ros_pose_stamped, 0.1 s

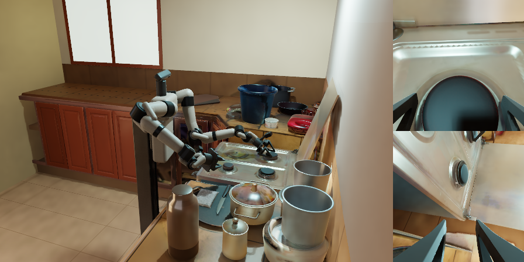R 453 -313 150, 60 69 -42, 40 20 90, 32. L 705 137 30, 84 -16 -51, -19 -98 0, 89. Base. Camera 655 -1642 807, -23 91 -34, 97 24 0
right_pose: {position: {x: 0.4528, y: -0.3128, z: 0.1502}, orientation: {x: 0.360, y: 0.761, z: 0.520, w: 0.145}}
right_gripper: {position: 0.0317}
left_pose: {position: {x: 0.7052, y: 0.1367, z: 0.0296}, orientation: {x: 0.866, y: -0.082, z: 0.492, w: 0.047}}
left_gripper: {position: 0.0891}
base: {forward: 0.0000, left: 0.0000, turn_left: 0.000}

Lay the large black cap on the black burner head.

right_pose: {position: {x: 0.4528, y: -0.3128, z: 0.1502}, orientation: {x: 0.360, y: 0.761, z: 0.521, w: 0.145}}
right_gripper: {position: 0.0321}
left_pose: {position: {x: 0.7008, y: 0.1378, z: 0.0355}, orientation: {x: 0.868, y: -0.078, z: 0.489, w: 0.047}}
left_gripper: {position: 0.0900}
